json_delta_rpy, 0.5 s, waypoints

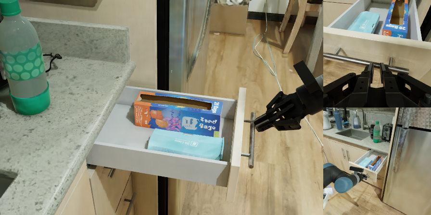R 395 -273 -71, 73 35 -59, 44 -90 0, 14. Camera 327 478 511, 34 -73 -60, -91 -42 0

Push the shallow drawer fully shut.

{"arm": {"position": {"x": 116.5, "y": 24.4, "z": -0.6}, "rotation": {"roll": -0.1, "pitch": -0.3, "yaw": 0.1}}}
